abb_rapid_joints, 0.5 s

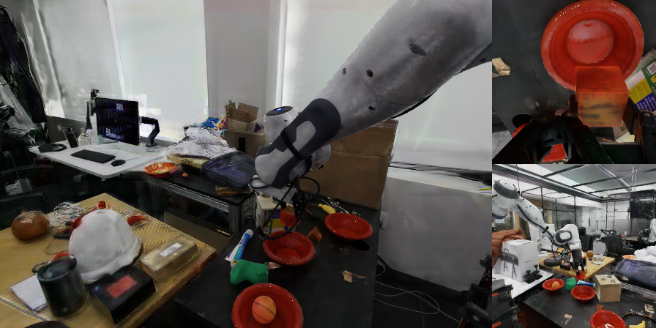R joints 54 63 -50 -99 41 138 71, 649 44 195, 3 -27 -96, 99 13 0, 48. Camera 244 584 604, 71 -61 -35, -65 -76 1
MoveAbsJ [53.7,63.2,-50.4,-99.2,40.8,138.0,70.8], vmax, fine, tool0;
g_MoveTo 47.6;

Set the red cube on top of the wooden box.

MoveAbsJ [45.9,62.4,-47.1,-96.3,40.4,144.3,50.4], vmax, fine, tool0;
g_MoveTo 8.3;
